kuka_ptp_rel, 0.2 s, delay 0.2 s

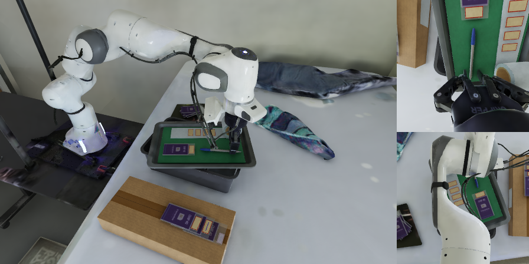R joints 2 35 -10 -72 6 107 -23, 727 -63 146, -1 0 -100, -24 97 0, 35. Camera 805 -671 714, -25 73 -64, 95 32 0

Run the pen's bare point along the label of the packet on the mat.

PTP_REL {A1 0.02, A2 0.15, A3 0.00, A4 -0.24, A5 0.04, A6 0.39, A7 -0.01}
GRIP(33.8)
